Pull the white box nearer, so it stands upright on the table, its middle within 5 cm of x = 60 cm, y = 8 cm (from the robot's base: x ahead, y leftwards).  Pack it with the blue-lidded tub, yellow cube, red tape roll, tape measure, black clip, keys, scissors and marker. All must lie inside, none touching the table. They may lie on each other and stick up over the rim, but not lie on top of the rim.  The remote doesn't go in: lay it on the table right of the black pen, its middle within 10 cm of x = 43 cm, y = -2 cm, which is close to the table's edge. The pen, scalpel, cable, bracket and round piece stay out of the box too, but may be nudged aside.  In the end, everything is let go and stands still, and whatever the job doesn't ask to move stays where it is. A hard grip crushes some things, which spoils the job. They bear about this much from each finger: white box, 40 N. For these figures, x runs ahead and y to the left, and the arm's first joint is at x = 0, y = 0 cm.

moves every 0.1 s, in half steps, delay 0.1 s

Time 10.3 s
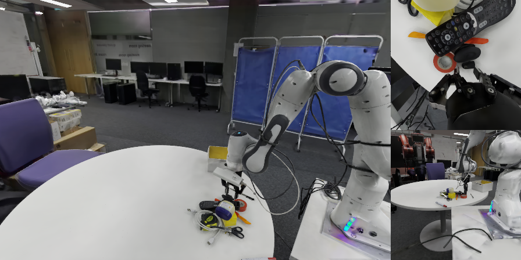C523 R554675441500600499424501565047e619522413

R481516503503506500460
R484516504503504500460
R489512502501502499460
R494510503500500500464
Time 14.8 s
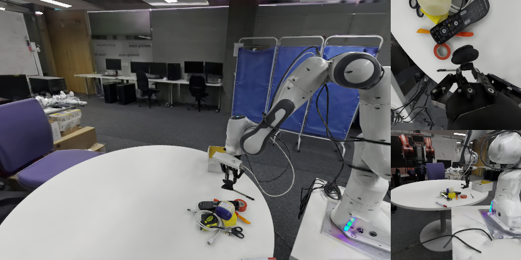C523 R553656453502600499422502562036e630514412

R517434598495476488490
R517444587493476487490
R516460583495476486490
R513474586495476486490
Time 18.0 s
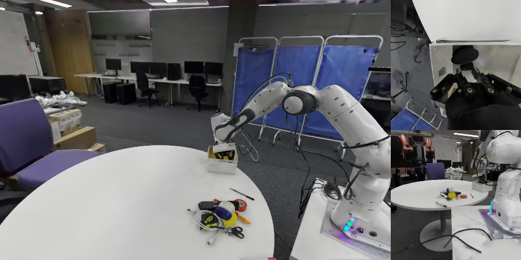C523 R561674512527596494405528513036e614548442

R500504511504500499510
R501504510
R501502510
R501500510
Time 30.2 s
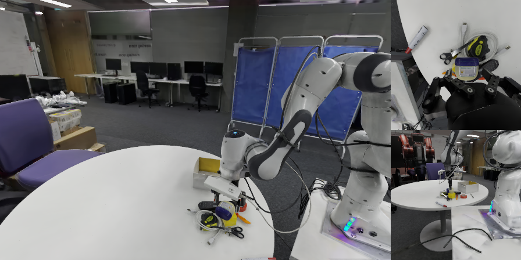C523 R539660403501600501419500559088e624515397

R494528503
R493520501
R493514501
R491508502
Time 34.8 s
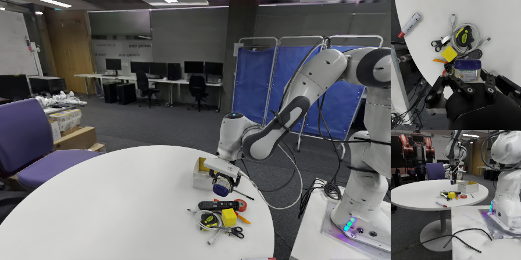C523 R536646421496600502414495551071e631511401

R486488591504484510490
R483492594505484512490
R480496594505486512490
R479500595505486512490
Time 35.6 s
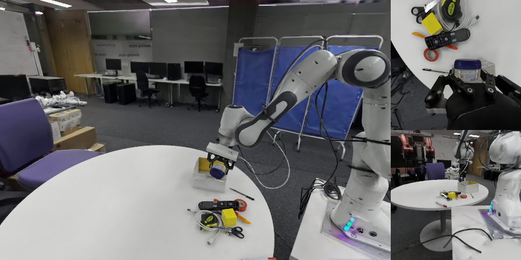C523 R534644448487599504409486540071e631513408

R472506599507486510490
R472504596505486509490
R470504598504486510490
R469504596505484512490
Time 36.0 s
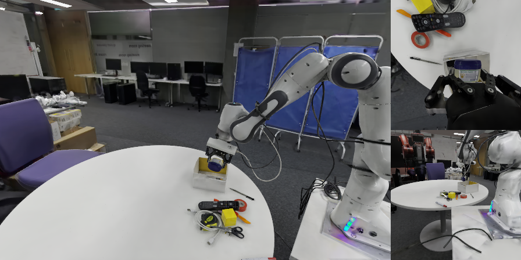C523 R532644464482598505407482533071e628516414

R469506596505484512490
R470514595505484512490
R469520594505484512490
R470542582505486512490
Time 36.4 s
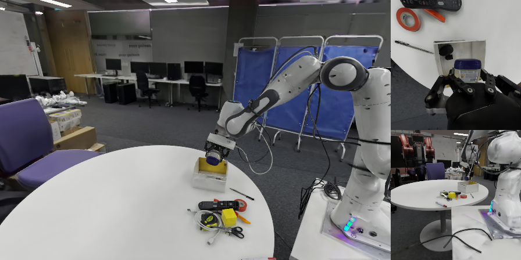C523 R531644477478597505406477526071e626519419

R470562571505490509490
R474584548504494507490
R476596530504496504490
R478596517
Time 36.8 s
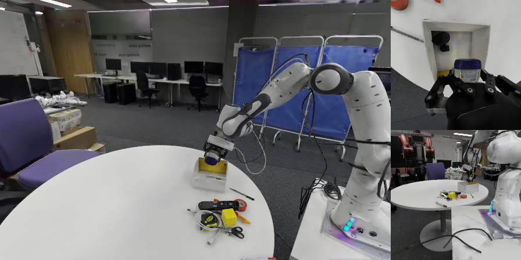C523 R530652486475597505406474522071e623525426

R480584510
R481568509
R483542511
R484532509
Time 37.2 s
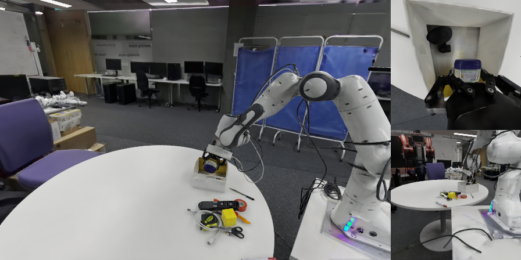C523 R529665487475597505406474522071e618531430

R485526511
R487526509
R488526508
R488524508
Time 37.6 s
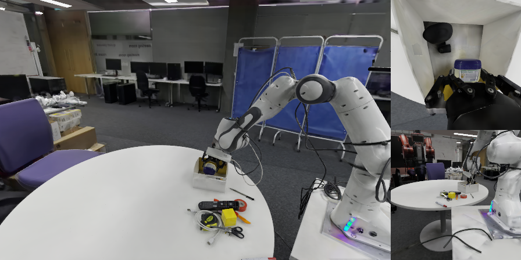C523 R528669487475597505406474522071e616535432

R487524507
R487522507
R488522505
R488516505503498503514
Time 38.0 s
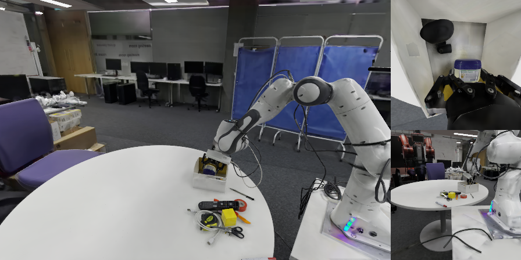C523 R528672487475597505406474522071e615536433

R490510507503498503511
R490504507503498503511
R490502507503498503505
R491504505
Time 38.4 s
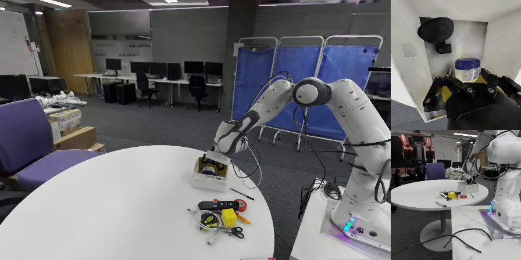C523 R528673488475597505406474522083e614537433

R494506503
R494506503
R496506501
R496504501
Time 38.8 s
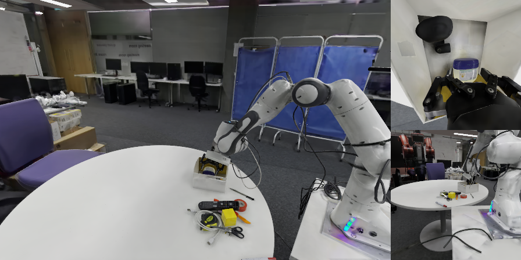C523 R527674488474596506406473521082e614538434

hold
hold
hold
hold
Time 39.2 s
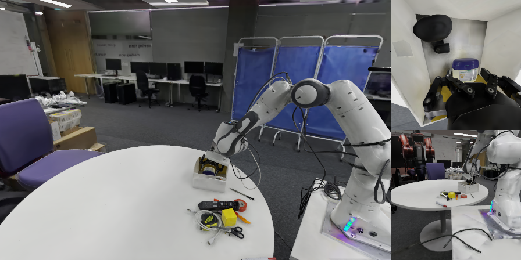C523 R527674488473596506406473521082e614538433

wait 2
R514454492498500489500
R525410485494500479500
R547412468493500466500
R560424456492502461500
R564450452493504463500
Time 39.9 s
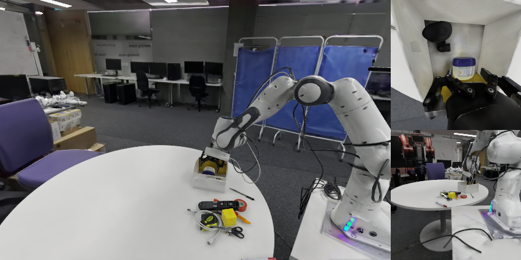C523 R529665486483599502403483519082e615534430

R567476458496506469500
R565490467497506473500
R566494475498506477500
R560492480501506480500
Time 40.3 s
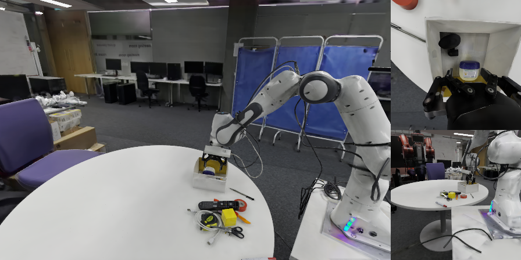C523 R534664481494600499402494519082e615531426

R557486483502506485500
R553482484502506487500
R552480482502504490500
R552480485502504490500
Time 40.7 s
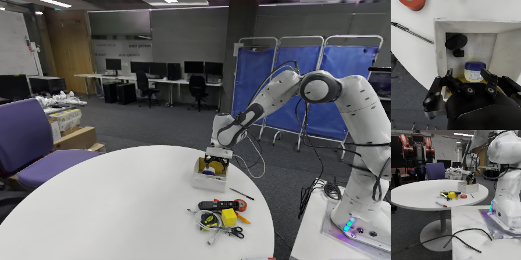C523 R537665480497600499402497520082e616530425

R550480487502504490500
R543480488502504493500
R537480490502504493500
R533482492502504493500
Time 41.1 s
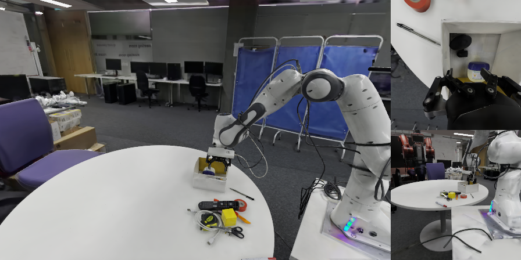C523 R540665479497600499402498520082e616529424

R530484491502504493500
R530484491502504493500
R530484491502504493500
R529486493502504493500
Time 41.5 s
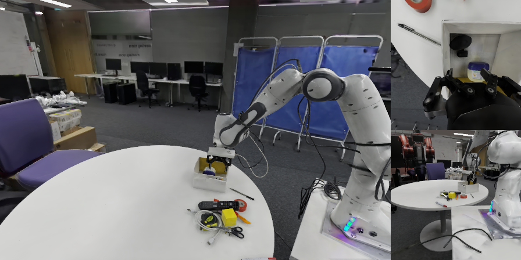C523 R541664479498600499402498520082e617528424

R520488492502504496500
R513492493
R504496496
hold
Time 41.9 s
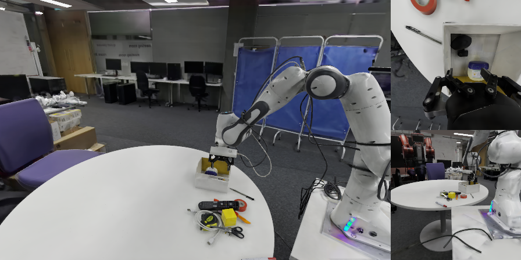C523 R544662478500600500402500522082e619526422

R497504503
R497504503
R497504503
R497504503
R497504503
R497504503
R497504503
R497504503
R486460494
R475416485
R476406459500494500500
R483410434500490500500
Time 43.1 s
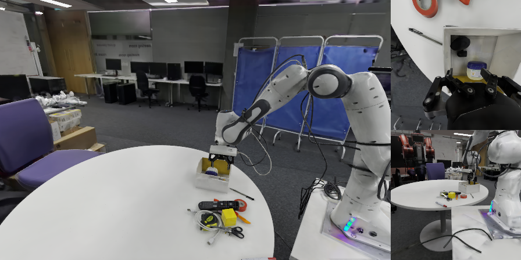C523 R542656477500600500402500521082e620524420

R495442412500488500484
R507472398500488500484
R514494394500488500486
R514502394501486501500
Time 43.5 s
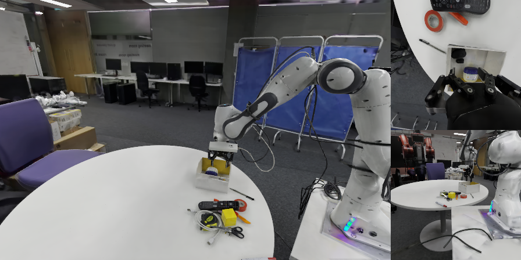C523 R540650466501600500401501516068e623519415

R510504399501486504500
R507502398503486506500
R506500400501486507500
R504500401501486507500
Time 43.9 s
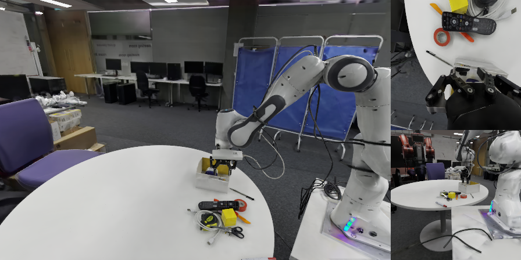C523 R542653448504600499400504507066e625516410

R504498401501486507500
R504500404502486509500
R504500404502486509500
R504500404502486509500
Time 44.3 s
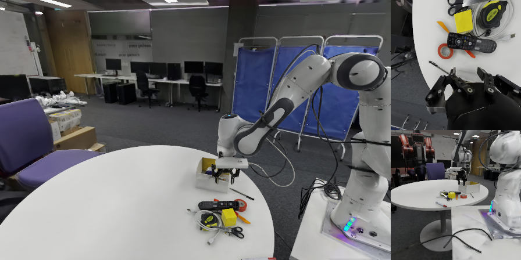C523 R543655434503600499400503500066e626515406

R503500402501486507500
R503498402501486507500
R501498409501488507500
R501496421501488507500
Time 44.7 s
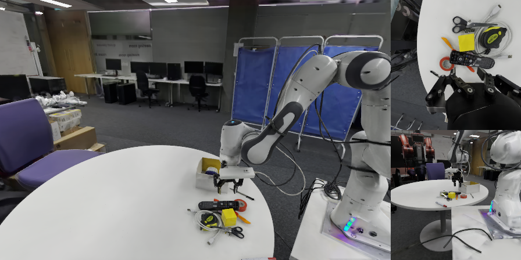C523 R543656421504600499400503493066e627514403

R499496433501490507500
R499494457501494507500
R497492464501496507500
R497492470502496509500
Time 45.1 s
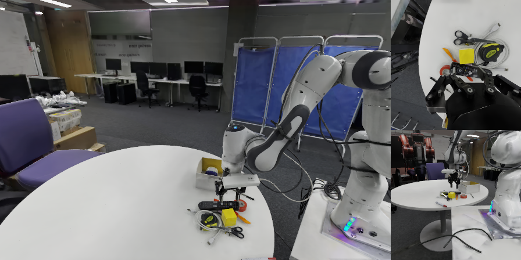C523 R544657411504600500401504488066e627513400

R494492470502496509500
R496492469500496508500
R496492471500496508500
R495492474500496508500
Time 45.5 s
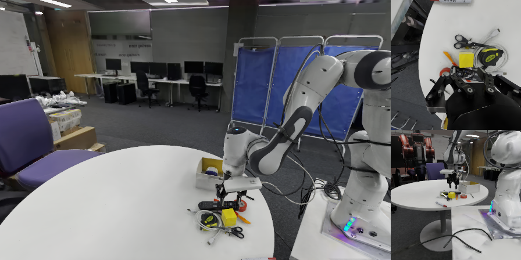C523 R544658407503600500401503486066e627513399

R495490474500498508500
R495490474501498507500
R495490480501498507500
R495490486501498507500
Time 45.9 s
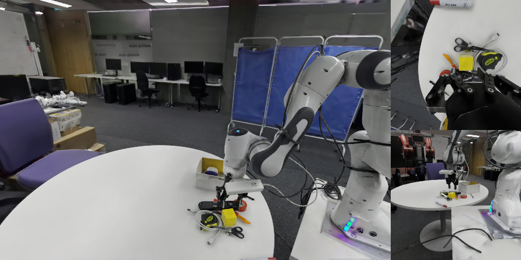C523 R544658404503600500401503485066e627513398

R495488491498500507500
R493488493498500507500
R495488494498500507500
R495488494498500507500
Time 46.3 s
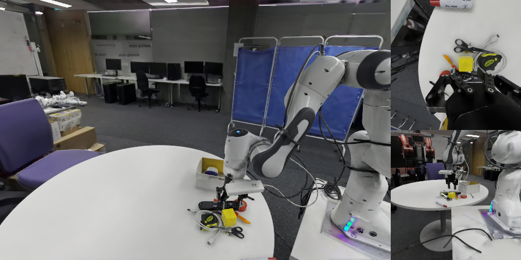C523 R544658404503600501401503485066e627513398

R497490494500500506500
R499494496
R500496497
hold
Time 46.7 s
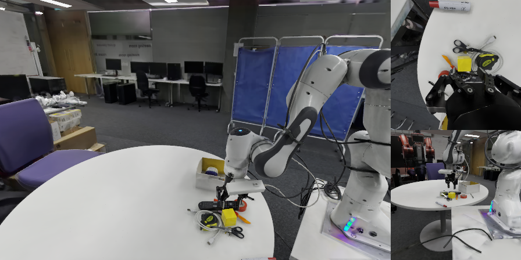C523 R544657403501600501401501484066e628513398

hold
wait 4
R497524500500496500500
R496546501500492500500
R496560501500492500500
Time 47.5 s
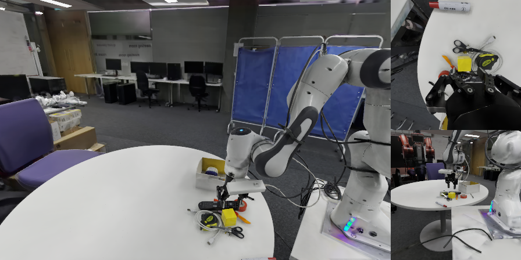C523 R544657403500600500401500484066e628513398

R496570504499492499500
R494568505499492499500
R493564507501492499500
R490554507501492499500
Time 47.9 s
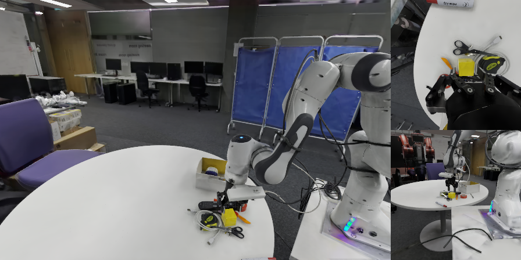C523 R545666402500600500401500484066e623516398

R487546507501494499500
R486534508501494499500
R483528508
R484520509503494500500
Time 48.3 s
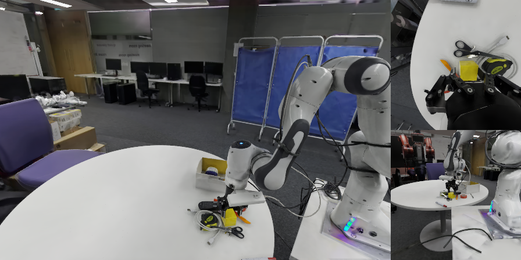C523 R545670402500600499401500484066e620518399

R484516509503494500500
R484514509
R487514509
R487514509501494499460
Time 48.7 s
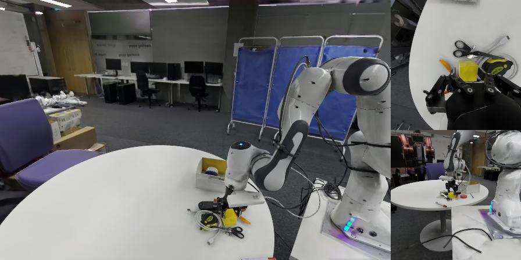C523 R545670402500600499401500483066e620519399

R487514509501494499460
R488512508501496499460
R491510508501496499460
R497510506501498499460
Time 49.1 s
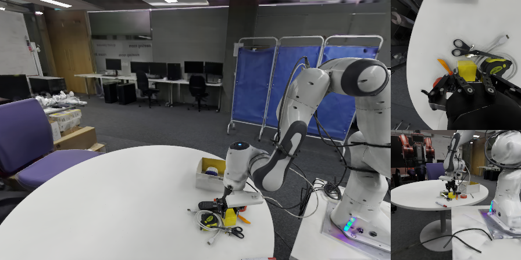C523 R544671403499600500402499482051e619519399

R500510503500498497460
R501510501500498497460
R503510500
R503510500
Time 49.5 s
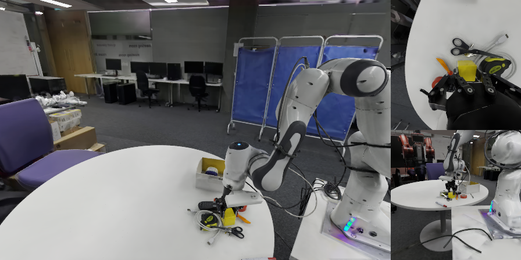C523 R543671403499600500402499481051e619519399

R506510500
R506510500
R506474500
R506440500
R506406500
R507372499
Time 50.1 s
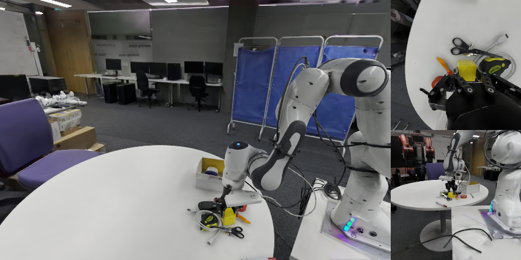C523 R542669404500600500402500481051e620518399

R510386496
R516412494
R522444491
R525468488
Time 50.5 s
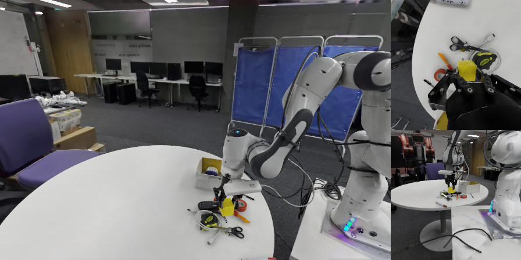C523 R540657405499600502402500480050e626514398

R525478488
R522480488
R514480492
R507484496
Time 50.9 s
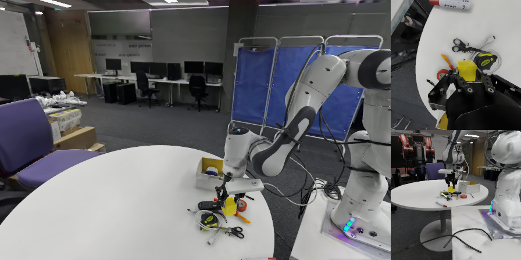C523 R543656403501600500402501481050e629513398

R503490500
hold
R497504503
R497506503
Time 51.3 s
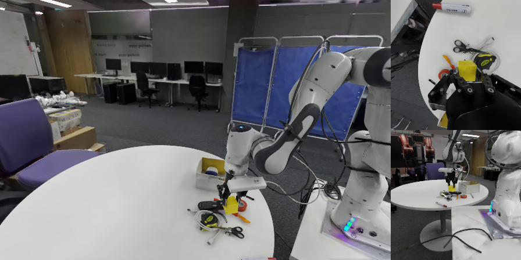C523 R544654403500600500402500481050e631511397

R496506501
R496506501
R494506500
R494506500
R494506500
R496506501
R494504500
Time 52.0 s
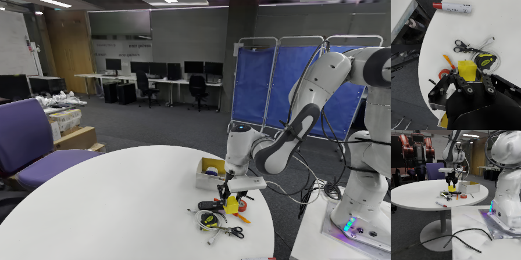C523 R544654403501600500402501481050e631511398

R493502501
R493500501
R493500501
R494500500
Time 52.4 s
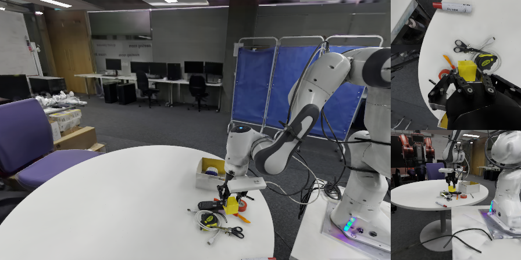C523 R544654403501600500402501481050e630512398

hold
hold
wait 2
R501476537501484499490
R502450574504468496490
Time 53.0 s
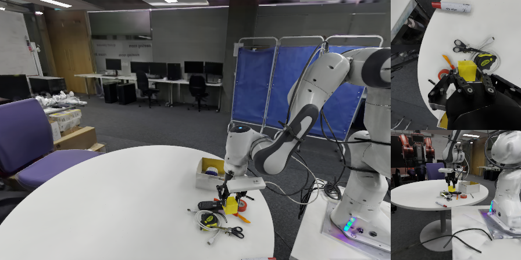C523 R543654404501600500402501479050e630512398

R507432602506458492490
R512418617507456490490
R517422610509458489490
R518434600509460489490
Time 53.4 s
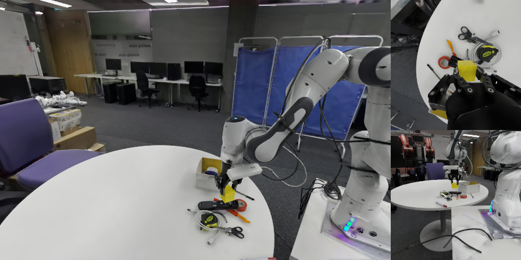C523 R542646419503600502409503460051e633511401

R520450593509458489490
R520464590509458489490
R519476594509456489490
R517484596509458489490
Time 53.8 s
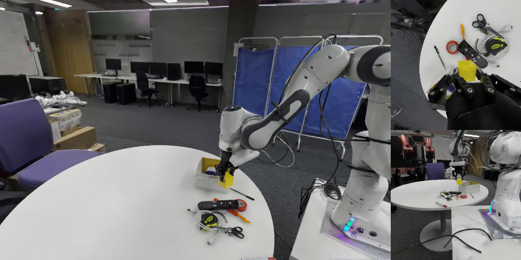C523 R543641433505600506419508441051e635510403

R516488597509458489490
R513494600509458489490
R510498600508458488490
R510500600508458488490
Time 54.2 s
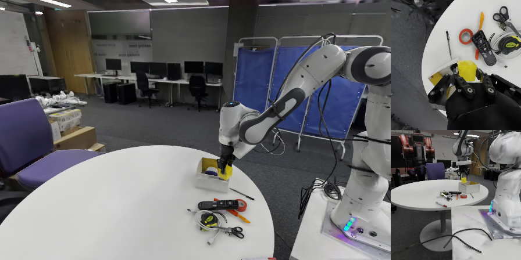C523 R545640447506599511434512426051e634511406

R508500601508458488490
R507498599509458486490
R506498601509458486490
R506498601509458486490
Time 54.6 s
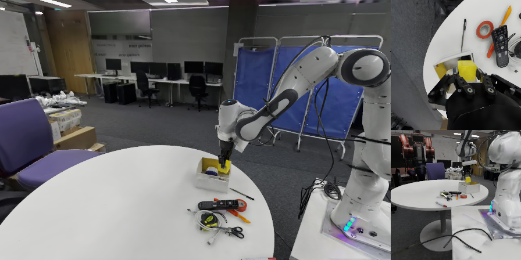C523 R545640461507599515452517414051e632512410

R506506598509454486490
R507514597510452488490
R506536581507462490490
R504556570506474495490
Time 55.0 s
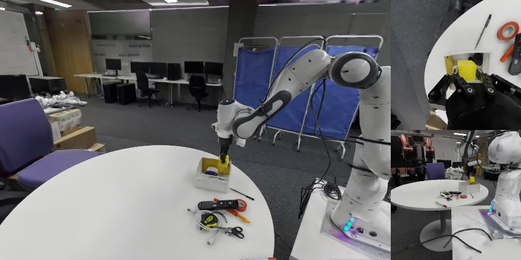C523 R547641473509598520470521407051e630515414

R502576547506486497490
R501588531504492499490
R498588518506494500490
R497576514506496500490
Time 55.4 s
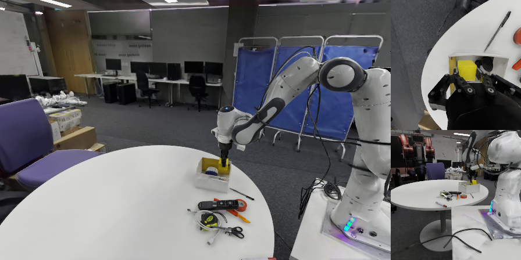C523 R549654479509597520478522405051e625520419

R497562514506498500490
R495536513
R495526513506500503490
R495520513506502503490
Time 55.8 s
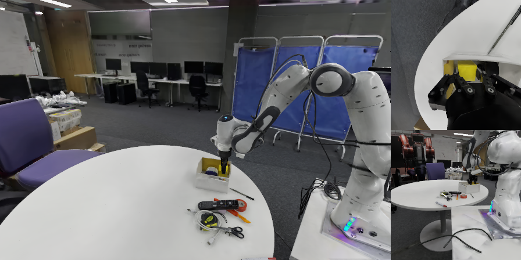C523 R549663479510597520480522404051e620524421

R497520511507502502490
R497520511507502502490
R497520511507502502490
R495518510507502502490
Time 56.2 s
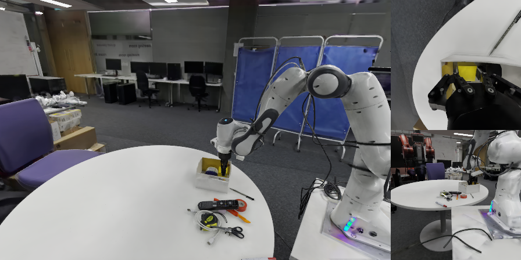C523 R549666480510597520480522404051e619526422

R495518510507502502490
R495516510506502503490
R495510510506502503514
R497506508507502502510
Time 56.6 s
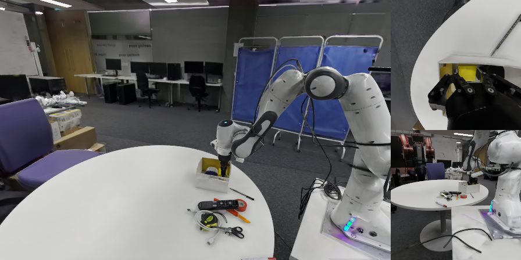C523 R549668480510597520480522404051e618527423

R497506508507502502510
R497504508507502502500
R495502507506502503500
R495500507506504503500
